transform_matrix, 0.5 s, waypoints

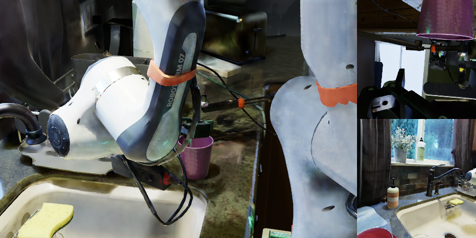R 318 266 137, 86 -45 -24, 45 89 -7, 88. Camera -595 68 545, 89 23 -40, 25 -97 0
matrix: -0.243 0.445 0.862 0.318 0.047 0.893 -0.448 0.266 -0.969 -0.068 -0.238 0.137; gripper: 0.088

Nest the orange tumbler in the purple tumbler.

matrix: -0.801 0.335 0.496 0.313 0.284 0.942 -0.178 0.380 -0.527 -0.002 -0.850 0.220
